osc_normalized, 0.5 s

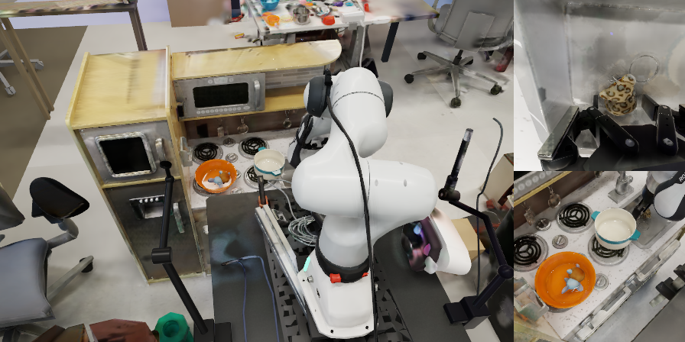R 623 -101 15, 21 -1 -98, -13 99 -4, 68. Camera -404 236 1169, 67 -7 -74, -10 -99 0

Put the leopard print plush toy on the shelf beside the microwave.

[-0.002, -0.002, -0.002, -0.007, -0.002, 0.001, 0.55]
